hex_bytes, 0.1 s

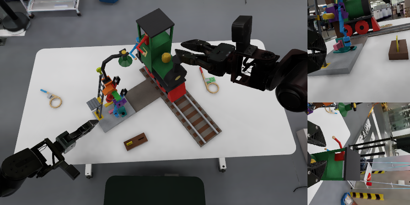R 79 522 406, -75 35 56, 63 12 76, 29. L -253 795 249, 62 37 70, -40 91 -12, 0. Camera 856, -1 92 39, 100 1 0

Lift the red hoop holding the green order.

79F8717FC7857BA82BAE6800800800800800800FFF
